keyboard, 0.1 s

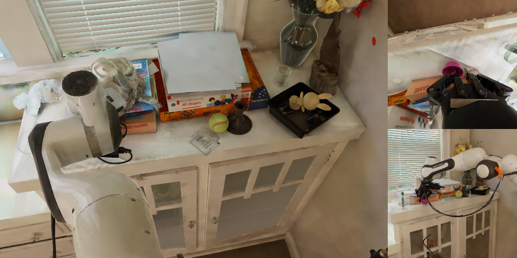R -287 724 542, -17 94 30, -99 -16 -4, 23. Camera 757, 0 78 63, 100 0 0

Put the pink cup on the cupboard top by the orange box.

-
